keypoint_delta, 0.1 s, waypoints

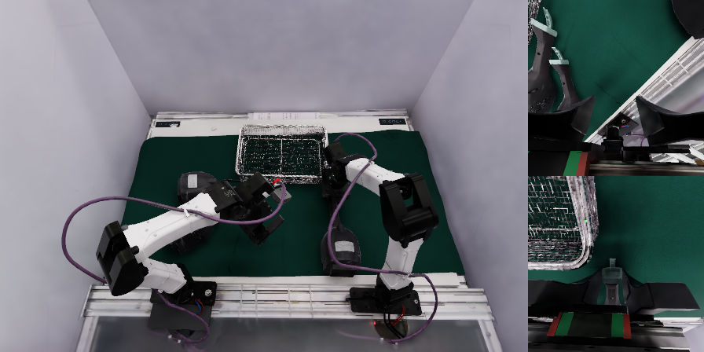R 214 947 506, 1 97 26, 100 -1 -2, 40. L -59 823 341, 31 93 19, 61 -3 -79, 86. Camera 964, -3 84 54, 100 4 0

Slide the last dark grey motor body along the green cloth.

R565491499571498509489498495 L596525468517493525499487523
